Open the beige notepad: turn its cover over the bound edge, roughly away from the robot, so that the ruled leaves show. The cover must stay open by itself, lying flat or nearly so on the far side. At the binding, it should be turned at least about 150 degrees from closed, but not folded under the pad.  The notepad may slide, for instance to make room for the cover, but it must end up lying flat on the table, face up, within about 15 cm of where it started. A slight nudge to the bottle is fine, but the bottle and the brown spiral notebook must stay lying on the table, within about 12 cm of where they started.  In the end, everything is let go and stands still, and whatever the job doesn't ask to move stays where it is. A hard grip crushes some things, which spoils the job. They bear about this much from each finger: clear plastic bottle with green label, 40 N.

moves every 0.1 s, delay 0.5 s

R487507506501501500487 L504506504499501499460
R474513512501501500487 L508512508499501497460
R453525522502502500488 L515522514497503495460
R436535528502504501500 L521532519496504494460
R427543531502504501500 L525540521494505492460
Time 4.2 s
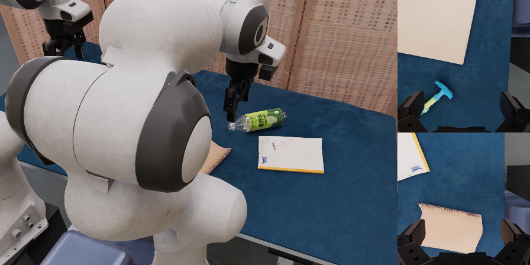C542 R524647431499600499458499409085e476562324 L408646482500600500462500408085e361561373

R425546532502505501500 L527544523493505492460
R427546532502505502500 L528544523492505491466
R428546532501505502500 L528542524492505491482
R429546532501505503500 L528539526493506492500
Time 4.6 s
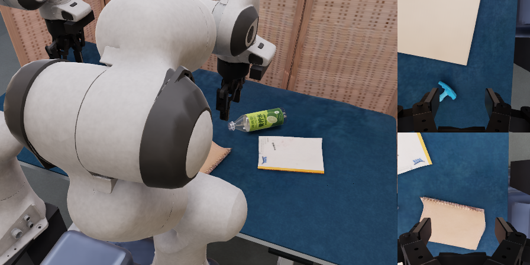C542 R515650436500600502458502409072e476561325 L410648485502600502461502408044e362560377

R428546533501505503500 L528537527494506492500
R427545534501505503500 L529537527494505492500
R426544536500505503500 L528538527494505492500
R424543537500506504500 L528539528494505492499
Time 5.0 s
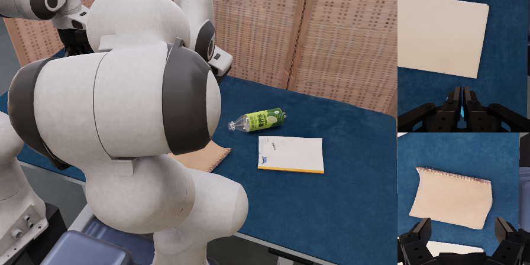C542 R492661446501600506455506411072e478559331 L417659490510599497457501410001e366556389

R424543538500505504500 L527539528494505492499
R426544539500505503500 L527540529494505492499
R427545540500505503500 L527540529495505493499
R436542537500505503500 L524536527496505494499
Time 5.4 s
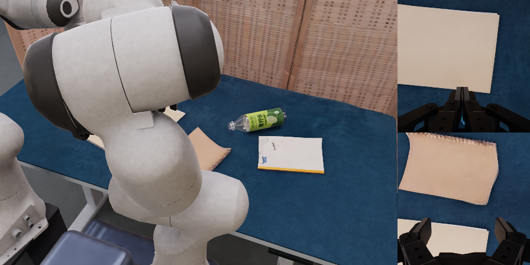C542 R472673455501599510452509413072e479556345 L424669496517598492453501412001e372554403

R444538533499504504500 L521533524496504494499
R460529526499503504500 L516525519497503495499
R470522519499503503500 L512519515498502496499
R482514512499502502500 L508512511
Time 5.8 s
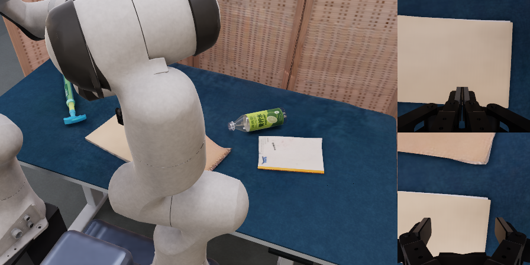C542 R447685466501599514449512415072e481556368 L431679503524596485448500414001e380555418

R490508507 L506508507
R495505504 L504505505
R498504502 L503505504
R498504501 L503505503
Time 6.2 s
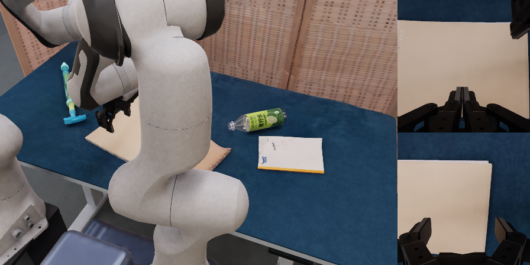C542 R436692472499599514447511416072e483559383 L435685507527595482446499416001e385558427

R498504501 L503505503
R498504501 L502506503
R498503501 L502505502
R499502501 L502504502
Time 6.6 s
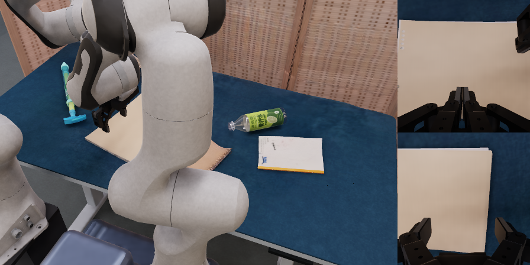C542 R434693474498599513446510416072e483560388 L436686508528594482446500416001e386558429

L502502501
hold
hold
hold
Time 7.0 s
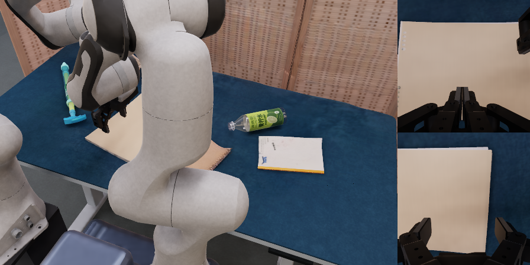C542 R433694474498599513445510417072e483561388 L436687509529594481446500416001e386559429

L499498499
L499499499
hold
hold
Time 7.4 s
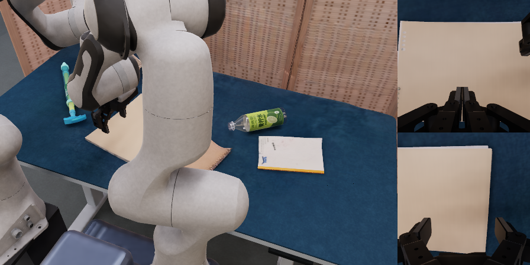C542 R433694474498599513445510417072e484561389 L437688509529594481445500416001e387559431

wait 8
R498512498 L499513502501501500499
R496524496 L499528504
R494533495500501500500 L499539505500502501499
R493543494 L500551505
R493547494 L503556507
R494546494 L505554508
R495541496 L507548509
R495534499 L508540510
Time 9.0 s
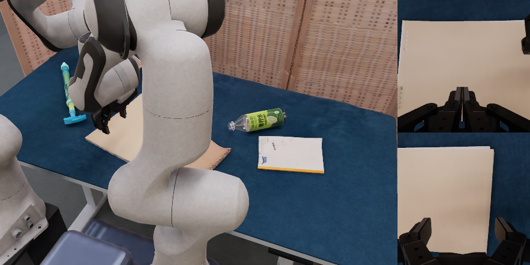C542 R433698474500599515446513417072e483563393 L436692510530594482445502417001e389561434

R495524502 L508530510
R496518505 L507523509
R496516506 L506519508
R497514506 L505517507
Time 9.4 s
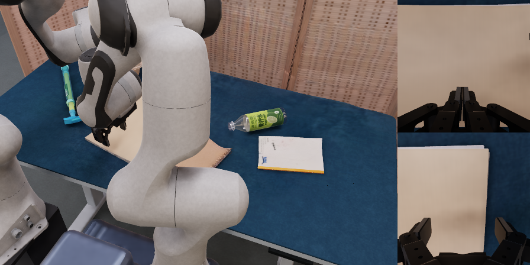C542 R432709471500599514445512417072e482566399 L436705510528594482444500417001e393564440

R497514506 L505517506
R497513505 L505517505
R497512505 L506518505
R497510505 L506516505
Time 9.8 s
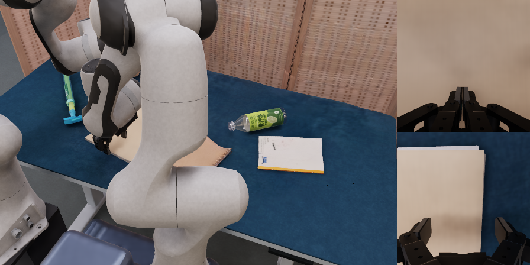C542 R432714470500599513445511417072e481569403 L437711511527594481444500417001e397568445

R498510505 L505516505
R498509505 L505515504
R497509505 L505513504
R497508504 L505512504
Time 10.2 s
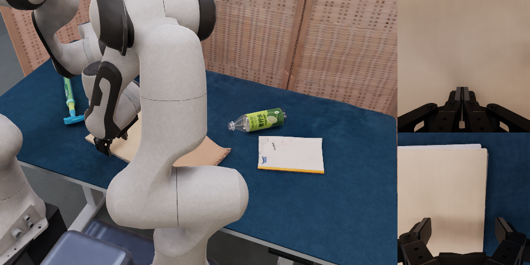C542 R432717471500599513445511417072e481571405 L436714511528594482444500417001e397569446

R497507504 L505512504
R497506504 L505512504
R497506504 L505512504
R497506503 L505512504
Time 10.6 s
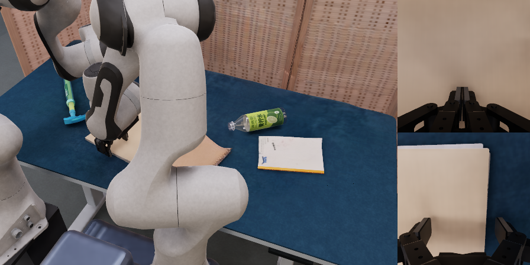C542 R432718471500599513445511417072e480571406 L436716511528594482444500417001e398570447

R498505502 L505512504
R498503501 L505512504
R499501502 L505512504
R499501502 L505512504
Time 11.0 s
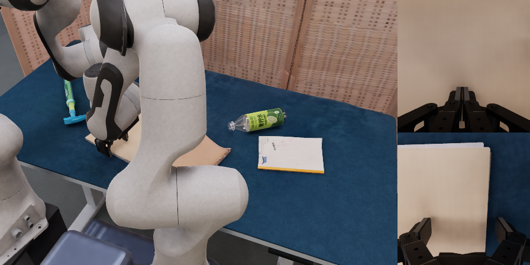C542 R432718472499599513445511417072e480572406 L436716511528594481444500417001e398570448

R499501502 L505512504
R499502501 L505512504
R499502501 L505512504
R501502503 L504513502
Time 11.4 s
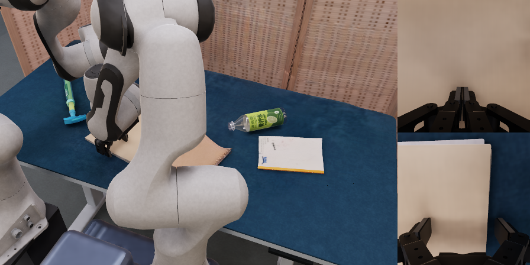C542 R432719472499599513445511417072e480573407 L436716511528594481444500417001e397570448

R503502505 L503513501
R504501508 L501514499
R506501509 L500515497
R507501510 L499516496
R508501510 L498517494
R507501507 L498517494
R507501505 L498517494
R507501505 L498517494
R507501505 L498517494
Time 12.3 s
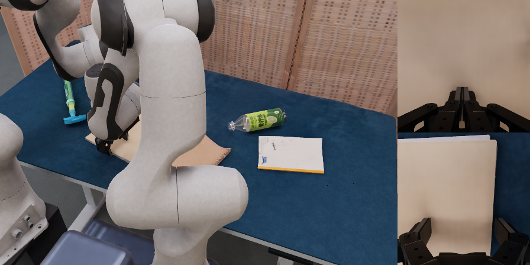C542 R432719474499599514444511418072e480573408 L436716511529594482444501417001e397570448

R507501505 L498517494
R507501505 L498517494
R507501505 L498517494
R507501505 L498517494
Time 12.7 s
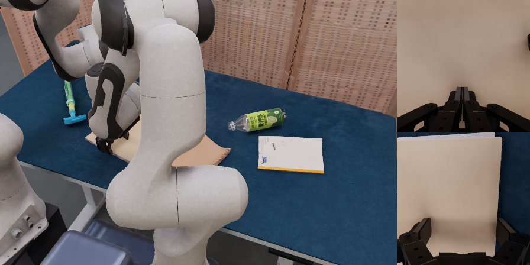C542 R432719475499599514444511418072e480573408 L436716511530594482444501417001e397570448

R508501506 L497517493
R508500507 L496518491
R508497507 L495518490
R508493507 L495519489
R508487507 L494519488
R509481507 L494519487
R510473509 L494519487
R511466510 L494519487
R513461513 L494519487
R515458515 L494519487
R517459517 L494519487
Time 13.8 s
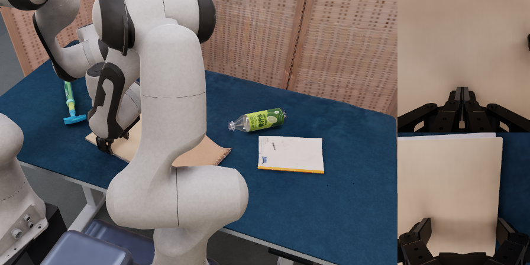C542 R432718475498599513444510418072e481573408 L436716511530594482445502417001e397570448

R519462518 L493519486
R521467519 L493519485498501502499
R523472520 L493519485498501502499
R524477520 L497504491498501502499
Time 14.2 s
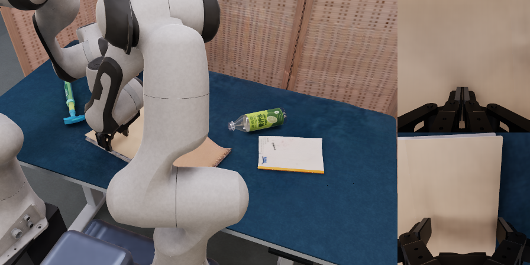C542 R432714476498599512444509417072e483571406 L436716511530594483445502417001e397570448

R524483516 L502489497498501503499
R520481510498498498460 L499478503497501502499
R516477507497498499460 L497467509497501501499
R514471505497498499460 L491452520496501499499
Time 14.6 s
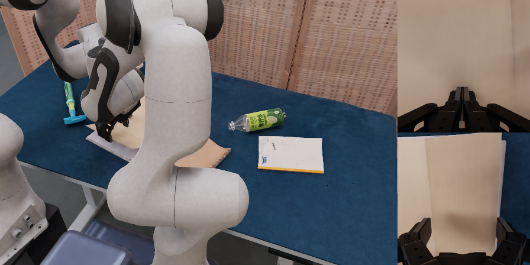C542 R434707481497599514444510418072e484569403 L436716512530594483445503417001e397570448

R513465504498498499460 L486441528496501497499
R514462502498498499460 L481437534496501495499
R514461500498498499471 L478438537496501493499
R513465497498498498485 L477442539496502492499
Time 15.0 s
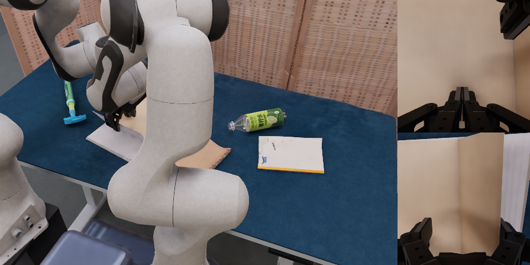C542 R439703489498599515443511418048e487568402 L437712514531594483444503417001e395569447

R512468496498498498500 L478446540497503492499
R510473493498497499500 L479450543497504491499
R509477491497497499500 L480453545497504491499
R508481489497497499496 L481457550497503490499
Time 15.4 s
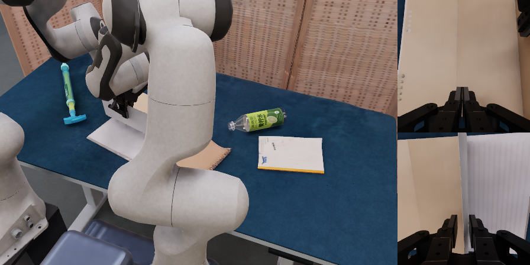C542 R441696493498599515443511419004e487567400 L434697524538591482446506416001e391567445

R507483489497498499496 L482463555496503490499
R506487487497498499496 L485472552496503491499
R505489486497498499496 L488480548496503492499
R505490486497497499496 L492489537496502494499
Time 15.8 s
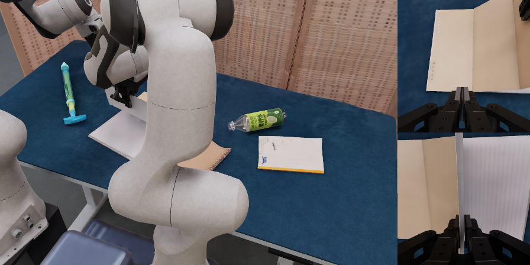C542 R443689495498599516443512419004e488565397 L427679538548585480445512417001e386567448

R505490486497497499496 L495494526496502496499
R505490486497497499496 L498497515497502498499
R506491487498498499496 L499498507497502499499
R506493490 L500498502497502499499
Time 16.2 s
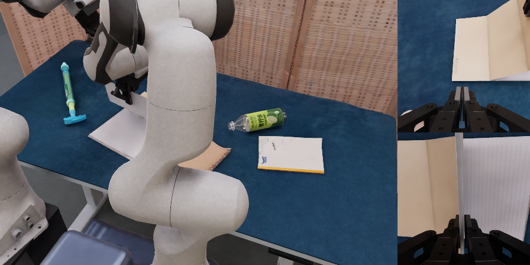C542 R443688496499599516443512419004e488565397 L422668551555581479446516418001e383571453

R505498491 L499497499497502500499
R503501493 L499497498497501500499
R501503496 L498498498
R499502500 L497499499
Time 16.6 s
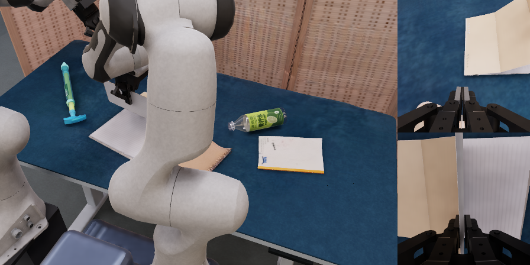C542 R444686495498599514444511418004e488564395 L422668558558579479446518418001e382575459

R498501502 L497500500
R498500503 L498501501
R498500503
R498500503
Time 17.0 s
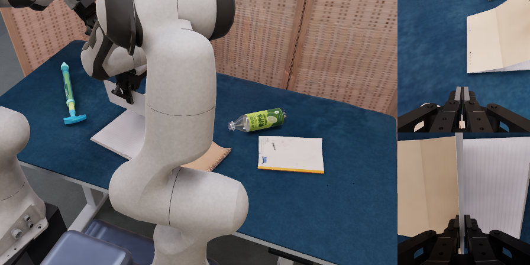C542 R445685492500599513445511417004e487562393 L422667558558578477445517418001e382576460

R498500503
R498500503
R498500503
R499501502
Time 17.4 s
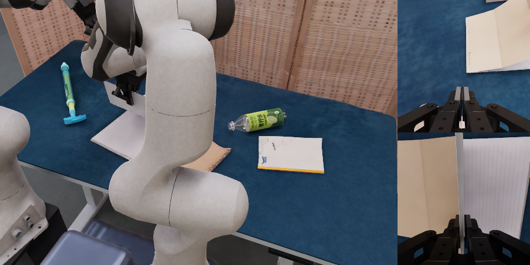C542 R445685492500599513445511417004e487562392 L421667558558578476445516418001e382577461

R499501502
R499501502
R499501501
R499501501
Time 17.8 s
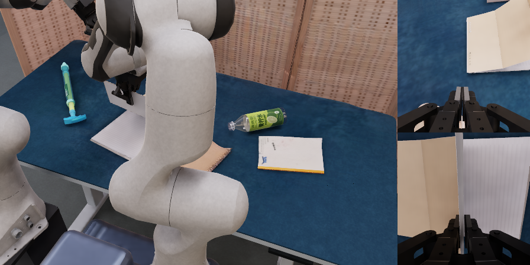C542 R445685492499599513445511417004e487562392 L421667558558578476445516418001e382577461

R499501501
R499501501
R499501501
R499501501
R499501501
R499501501
R491495490
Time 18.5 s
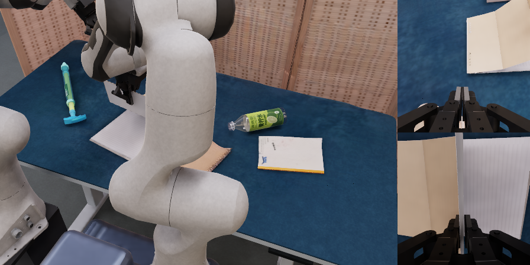C542 R445685492499599514445511417004e487562392 L422667558558578476445515418001e382577461

R484488478499500501496
R480476471498500501496
R482463466
R500449482
R517439500500499496496
R534438524500499496496
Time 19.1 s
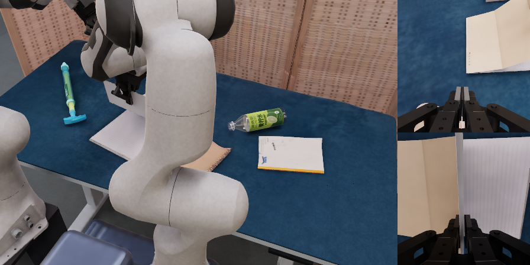C542 R443685491498599513444509418004e487562391 L421667558558578476445515418001e382577461

R543439543
R549451555
R549462561
R547477565499500499496
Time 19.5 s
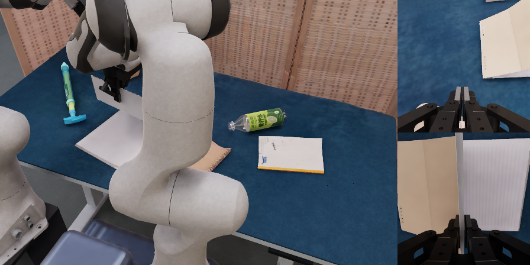C542 R438674487495599511444507417004e485560386 L421667558558578476445515418001e382577461

R545488570
R544502573501499497496
R544511575502499496496
R543523573503499495496
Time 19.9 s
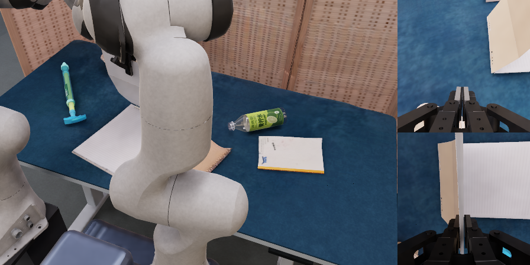C542 R451657501497599513444510418004e487559385 L421667558558578476445515418001e382577461

R542532570503499495496
R537540564503499495496
R532545560503499495496
R524549548502499496496
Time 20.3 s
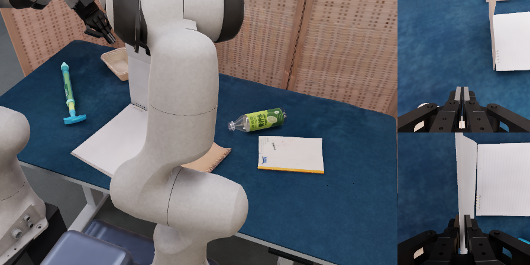C542 R465655521497599515444511418004e492566398 L421667558558578476445515418001e382577461

R518550539502498497496
R513547530503498500540
R510543524505498501540
R514535528504498500540
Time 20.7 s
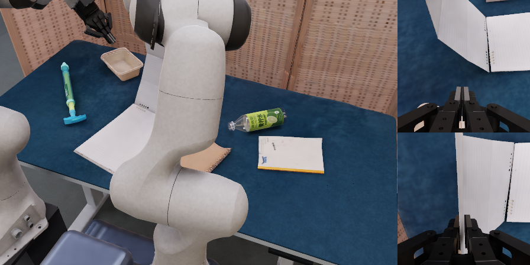C542 R479669540499598517444514418004e497579414 L421667558558578476445515418001e382577461

R519530533503499499540
R523527538502499498540
R524528543502499498540
R525528545501499497533
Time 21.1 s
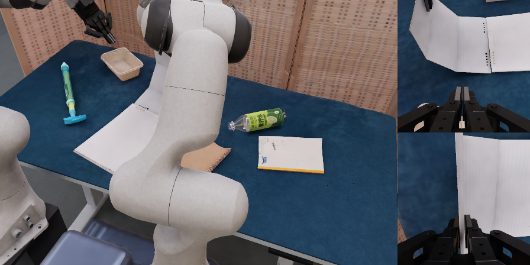C542 R482684547497598519444514418016e500589422 L421667558558578476445515418001e382577461

R525527546500499497521
R518499537501499496509
R511473528503499495500
R498443509500499497500
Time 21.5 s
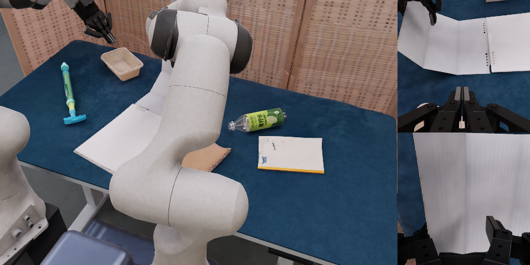C542 R488694555495598521444515419064e501600428 L421667558558578476445515418001e382577461

R490422492497499499500
R484422479494499500500
R481430471493499501500
R484452471494499501500
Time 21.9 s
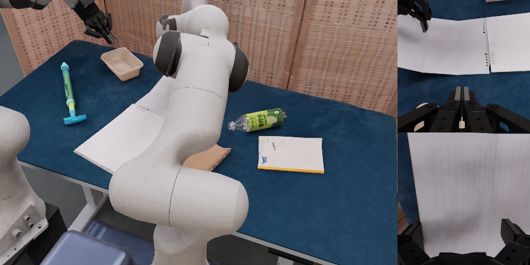C542 R495700565496597522444516419085e501612433 L421667558558578476445515418001e382577461

R487471473495499500500
R493487478496499500500
R497495482496500500500
R500496485497500500500
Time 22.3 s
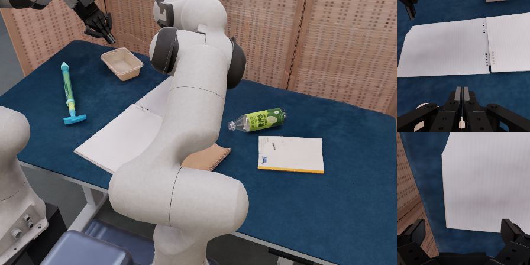C542 R491680564495598520444514418085e499608432 L421667558558578476445515418001e382577461

R501495488
R501493489
R500491490
R500491491
